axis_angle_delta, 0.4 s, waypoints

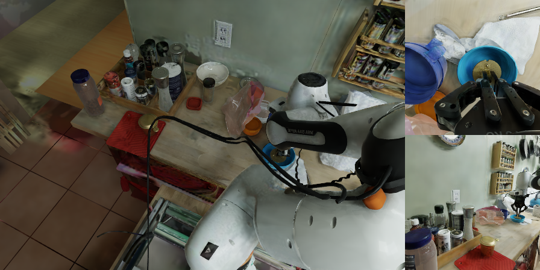R 387 -42 62, 0 1 -100, -96 -27 0, 10. Camera -193 -16 878, 53 25 -81, 43 -90 0

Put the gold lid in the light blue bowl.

position: -0.2 0.1 -1.7; rotation: -0.50 -0.15 -0.85 1.5; gripper: 0.0
